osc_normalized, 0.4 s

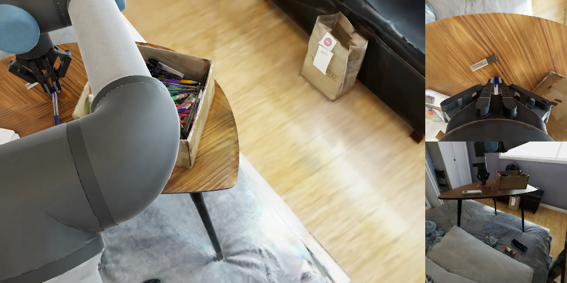R 823 4 27, -13 4 -99, -29 -96 0, 10. Camera 148 -1 788, 42 -25 -87, -52 -85 0

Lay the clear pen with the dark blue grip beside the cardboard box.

[0.002, -0.001, -0.024, 0.000, -0.002, -0.006, 0.99]
